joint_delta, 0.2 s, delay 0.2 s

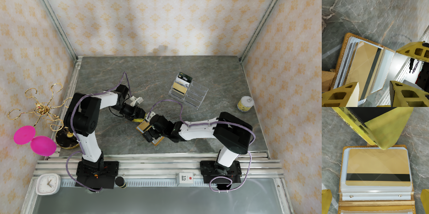R joints 64 96 45 2 11 14, 207 42 41, 45 48 -75, 72 -69 0, 92. L joints -13 105 56 -37 52 -4, 250 84 49, -19 -77 -61, -13 -60 79, 28. Camera -189 15 960, 49 -2 -87, -1 -100 2

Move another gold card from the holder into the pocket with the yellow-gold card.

R498514496517500499501 L501510495509497507501
